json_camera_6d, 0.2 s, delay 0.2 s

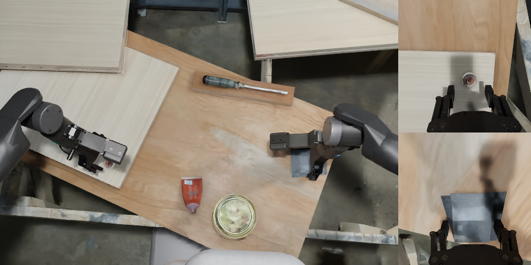R 301 78 1048, -1 30 95, 7 -95 30, 72. L -245 65 991, 28 38 88, -37 89 -27, 49. Camera 1044, 0 -30 -96
{"right": {"position": [0.301, 0.078, 1.048], "rotation": [-0.997, -0.070, 0.015, 0.071, -0.951, 0.300], "gripper": 0.072}, "left": {"position": [-0.245, 0.065, 0.991], "rotation": [0.886, 0.256, -0.387, -0.372, 0.889, -0.265], "gripper": 0.049}}

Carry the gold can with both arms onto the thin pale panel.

{"right": {"position": [0.292, 0.075, 1.013], "rotation": [-0.992, -0.068, -0.110, 0.032, -0.954, 0.299], "gripper": 0.072}, "left": {"position": [-0.190, 0.070, 0.978], "rotation": [0.853, 0.162, -0.497, -0.314, 0.919, -0.239], "gripper": 0.052}}
